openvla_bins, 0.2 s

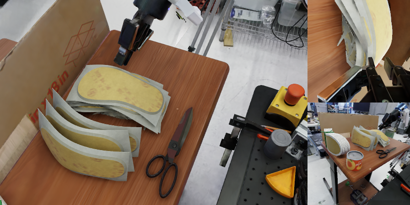R -70 -97 774, -49 84 22, -25 11 -96, 24. Camera 670, 0 -59 -81

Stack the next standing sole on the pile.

130 117 123 153 135 123 69
